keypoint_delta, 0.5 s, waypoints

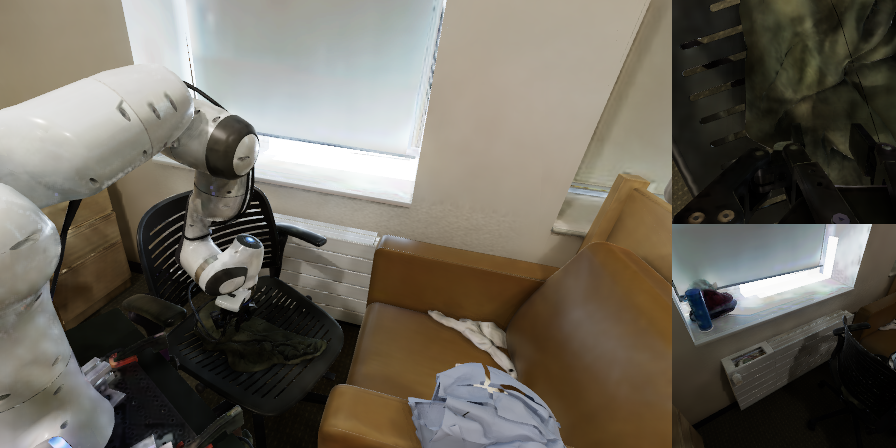R -275 796 736, -24 97 2, 79 19 58, 39. Camera 526, 3 48 88, 100 -7 0

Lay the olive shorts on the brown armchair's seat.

R496530509497500498504501504
